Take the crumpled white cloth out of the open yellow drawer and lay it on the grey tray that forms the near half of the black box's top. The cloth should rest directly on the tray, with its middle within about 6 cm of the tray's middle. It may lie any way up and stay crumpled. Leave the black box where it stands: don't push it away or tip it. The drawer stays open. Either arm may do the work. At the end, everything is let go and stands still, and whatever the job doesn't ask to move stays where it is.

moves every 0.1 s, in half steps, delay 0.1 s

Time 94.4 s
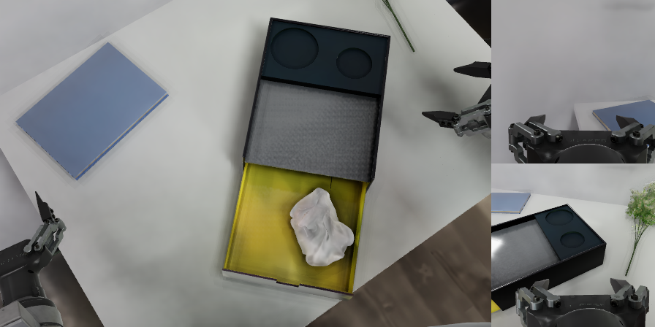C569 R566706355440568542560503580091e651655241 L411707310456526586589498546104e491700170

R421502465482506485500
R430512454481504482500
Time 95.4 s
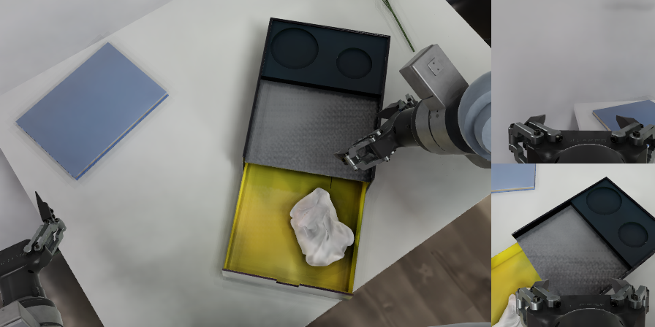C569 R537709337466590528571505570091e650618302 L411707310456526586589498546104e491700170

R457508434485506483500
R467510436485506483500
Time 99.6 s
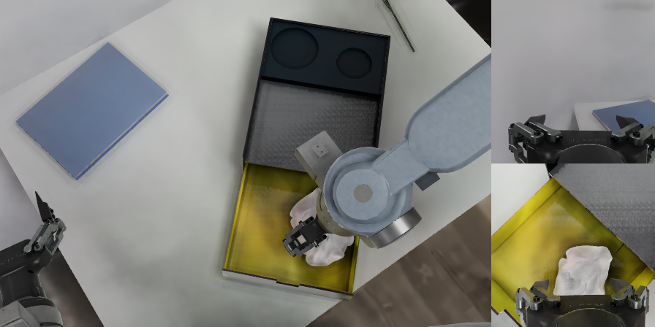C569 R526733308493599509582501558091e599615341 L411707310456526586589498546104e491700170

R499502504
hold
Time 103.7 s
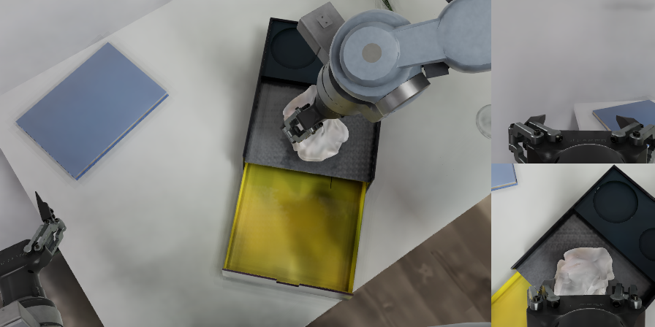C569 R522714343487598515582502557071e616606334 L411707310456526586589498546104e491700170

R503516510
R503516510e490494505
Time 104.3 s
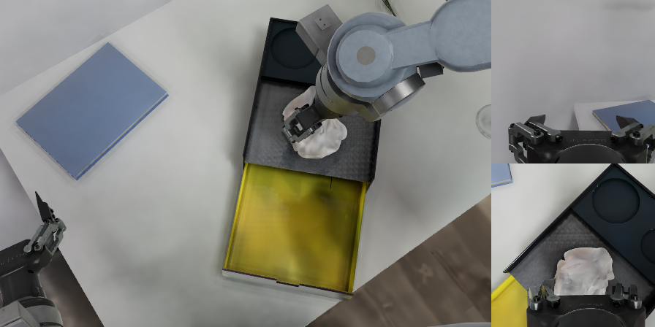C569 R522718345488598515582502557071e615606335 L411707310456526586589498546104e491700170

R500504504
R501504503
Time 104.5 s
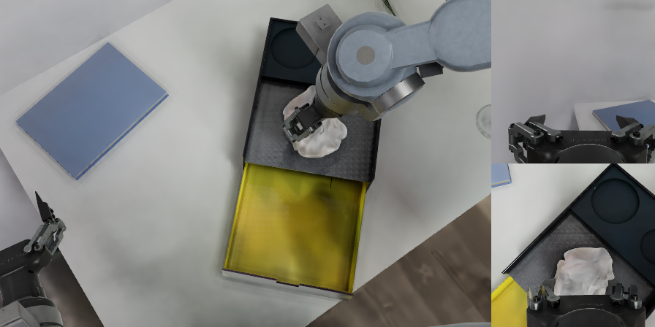C569 R522718346488598515582501557071e615606335 L411707310456526586589498546104e491700170

R501504503
R503504503
R501502503
hold
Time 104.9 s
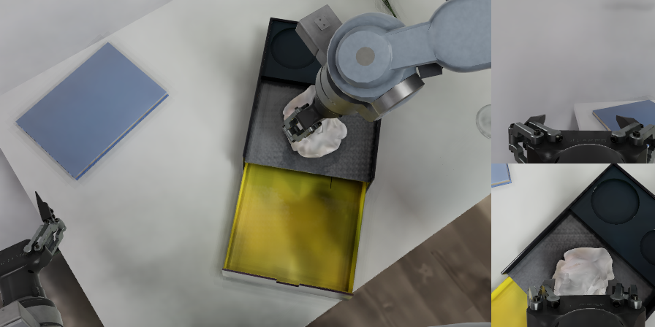C569 R522718346488598515582501557071e614606335 L411707310456526586589498546104e491700170

R502502501501500498533
R502500501501500498533
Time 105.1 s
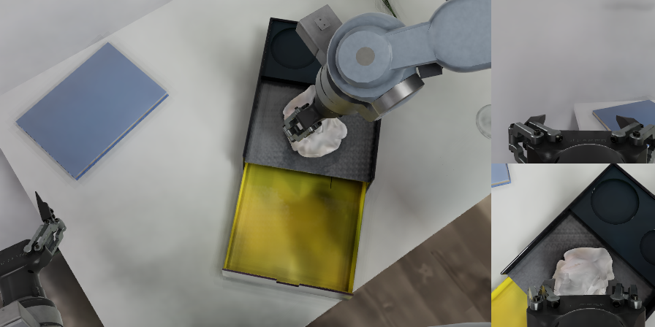C569 R523719346488598515582501557073e614606335 L411707310456526586589498546104e491700170

R500500500500500500526
R500500500500500500509
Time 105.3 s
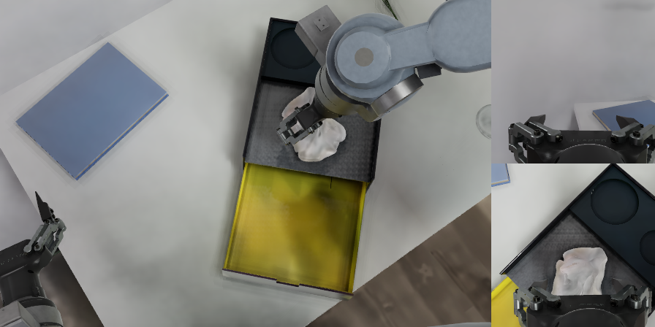C569 R523719346488598516582501557098e614606335 L411707310456526586589498546104e491700170

hold
hold
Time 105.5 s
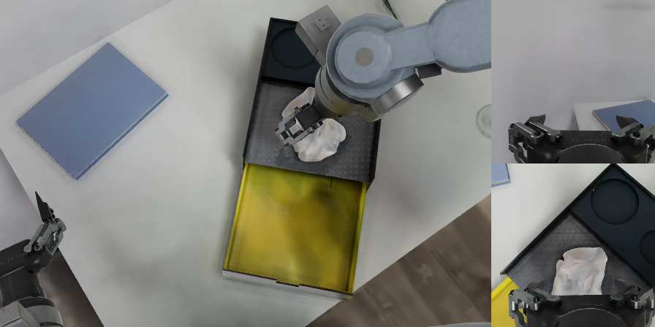C569 R523719346488598516582501557102e614606335 L411707310456526586589498546104e491700170

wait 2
R504478495
R507454488
R509436476
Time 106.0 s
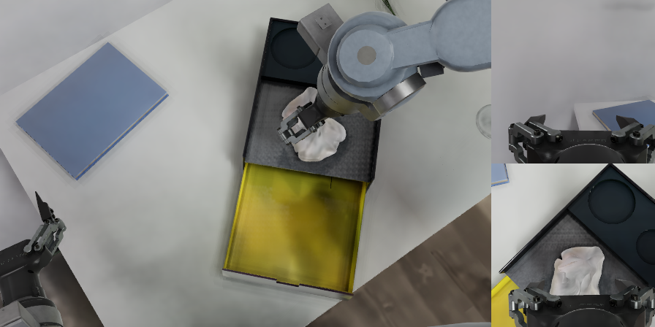C569 R524716346489598516582500557102e616605334 L411707310456526586589498546104e491700170

R514430469
R520432460
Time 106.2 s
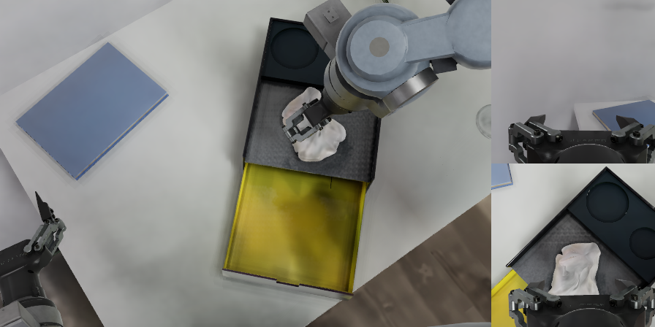C569 R526710343489598516582500557102e619604332 L411707310456526586589498546104e491700170

R522436455
R512462470
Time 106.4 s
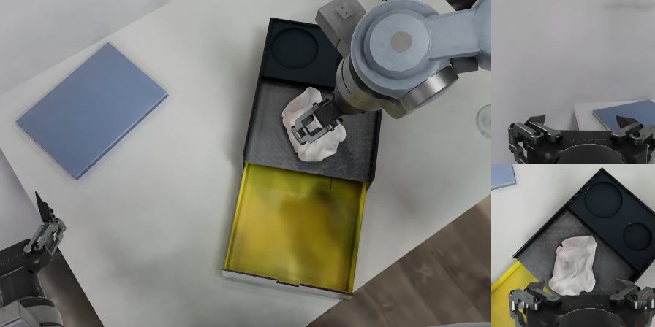C569 R528703340489598516582500557102e623603329 L411707310456526586589498546104e491700170

R499486487
R498498495
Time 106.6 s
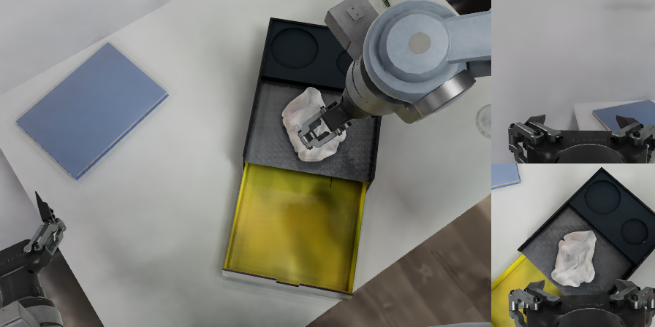C569 R529700337489598516582500557102e626603327 L411707310456526586589498546104e491700170

R499498497
hold
R499498497
hold
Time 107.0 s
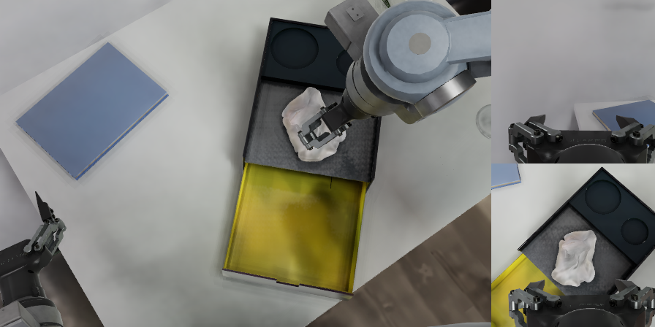C569 R529700337489598516582500557102e626603327 L411707310456526586589498546104e491700170

hold
hold
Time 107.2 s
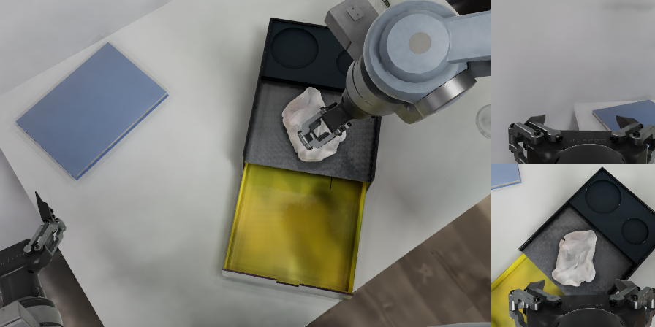C569 R529700337489598516582500557102e626603327 L411707310456526586589498546104e491700170

hold
hold
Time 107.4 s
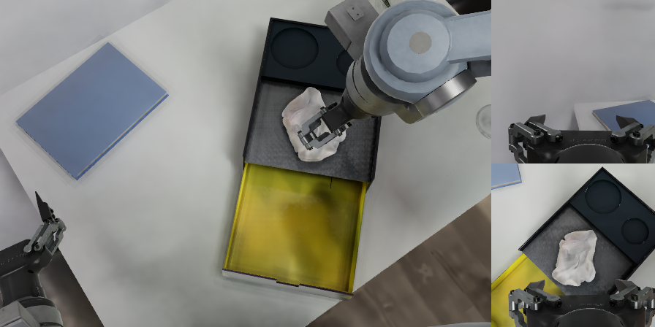C569 R529700337488598516582500557102e626603327 L411707310456526586589498546104e491700170

hold
hold
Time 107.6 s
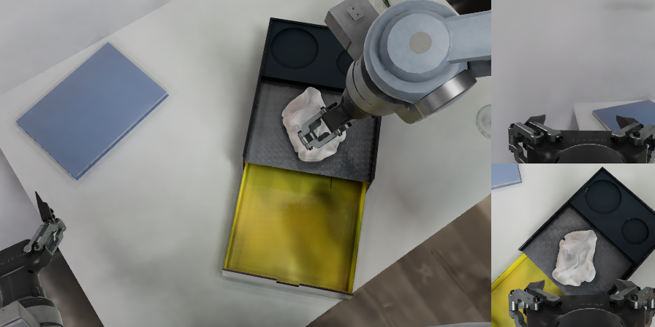C569 R529700337488598516582500557102e626603327 L411707310456526586589498546104e491700170

hold
hold
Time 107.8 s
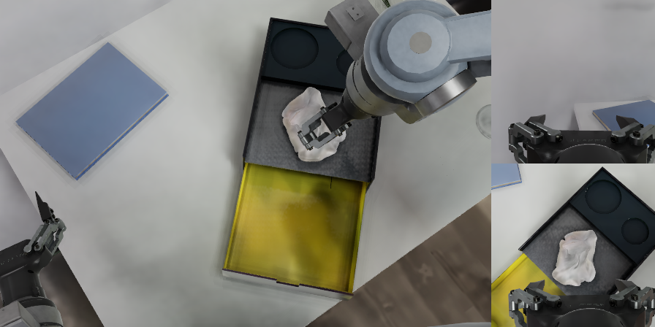C569 R529700337488598516582500557102e626603327 L411707310456526586589498546104e491700170

hold
hold
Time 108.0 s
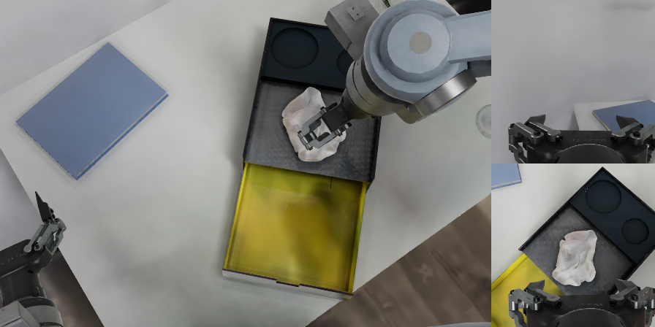C569 R529700337488598516582500557102e626603327 L411707310456526586589498546104e491700170

hold
hold
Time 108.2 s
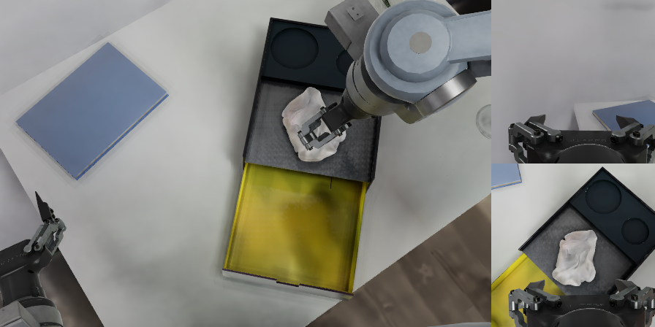C569 R529700337488598516582500557102e626603327 L411707310456526586589498546104e491700170

done
